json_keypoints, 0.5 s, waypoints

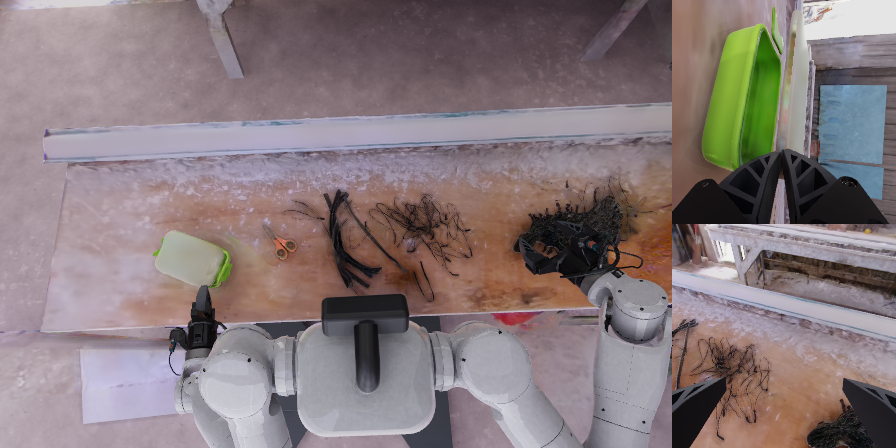R 256 -415 274, 77 30 -57, 37 -93 0, 90. L 201 381 85, 97 8 -23, 23 2 97, 9. Camera -10 32 1239, 31 0 -95, -4 -100 -2
{"right": {"points": [164.2, -451.8, 342.4, 235.8, -364.5, 274.1, 276.3, -466.3, 274.3]}, "left": {"points": [84.4, 371.4, 112.3, 204.1, 381.8, 99.2, 197.6, 381.1, 70.8]}}

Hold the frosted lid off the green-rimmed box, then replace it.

{"right": {"points": [164.2, -451.8, 342.4, 235.8, -364.6, 274.1, 276.3, -466.2, 274.3]}, "left": {"points": [84.5, 370.8, 117.0, 203.5, 381.7, 102.2, 199.4, 381.3, 82.6]}}
